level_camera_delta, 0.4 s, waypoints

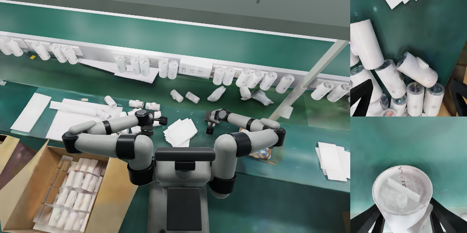R 247 1155 609, 10 93 36, -96 0 28, 51. L -147 1043 488, 1 100 0, 0 0 -100, 89. Camera 1177, 0 88 48, 100 0 0

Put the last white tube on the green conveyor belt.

R502489503500502500481
